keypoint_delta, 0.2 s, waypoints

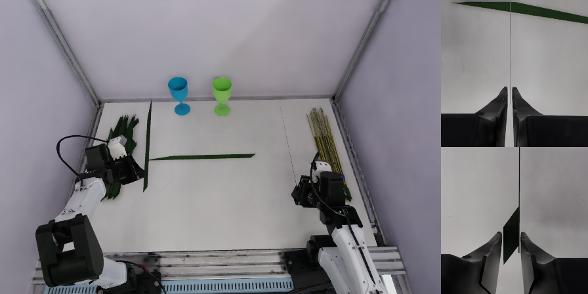R 267 882 380, -21 67 71, 97 25 6, 20. L -286 864 451, 39 68 62, 87 -50 0, 2. Camera 985, -1 84 55, 100 1 0

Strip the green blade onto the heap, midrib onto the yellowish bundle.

R572494524531503509512485513 L428506504486520486492512488
